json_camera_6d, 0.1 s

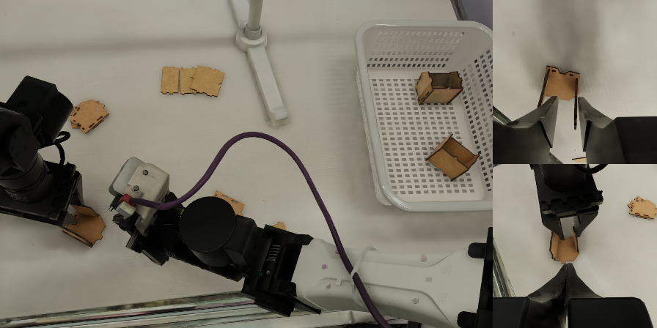R -171 75 592, -91 -25 32, 37 -84 40, 0. L -271 72 673, -18 39 90, 18 -89 42, 22. Camera 719, 9 -37 -93
{"right": {"position": [-0.171, 0.075, 0.592], "rotation": [-0.172, -0.483, -0.859, 0.374, -0.838, 0.397], "gripper": 0.000}, "left": {"position": [-0.271, 0.072, 0.673], "rotation": [-0.967, -0.236, -0.090, 0.178, -0.889, 0.423], "gripper": 0.022}}

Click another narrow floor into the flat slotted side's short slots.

{"right": {"position": [-0.130, 0.096, 0.625], "rotation": [-0.344, -0.656, -0.672, 0.434, -0.745, 0.506], "gripper": 0.000}, "left": {"position": [-0.261, 0.056, 0.642], "rotation": [-0.970, -0.238, -0.057, 0.196, -0.895, 0.402], "gripper": 0.022}}
